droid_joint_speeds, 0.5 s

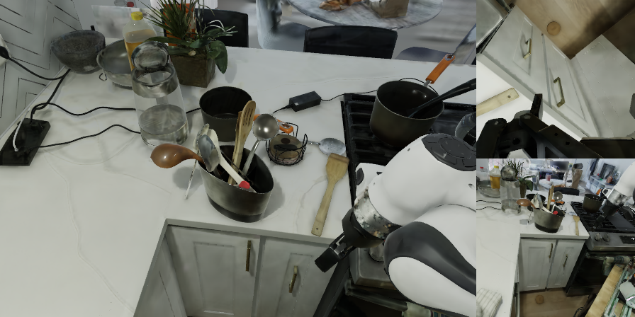R joints 5 -48 -2 -159 6 124 -7, 355 42 152, 20 11 -97, -14 99 9, 84. Camera 177 388 791, 57 -38 -73, -55 -84 0

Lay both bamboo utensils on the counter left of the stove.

[-0.10, 0.24, 0.18, 0.25, -0.04, 0.08, 0.40, 0.00]
